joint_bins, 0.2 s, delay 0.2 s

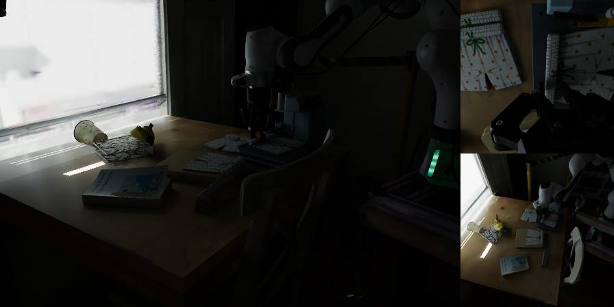R joints 144 -51 -114 -120 -63 125 -33, 501 254 75, 0 -1 -100, -98 -17 0, 38. Camera -438 1104 449, 75 -58 -33, -62 -79 0

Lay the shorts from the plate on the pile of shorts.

126 130 132 128 132 125 127 111
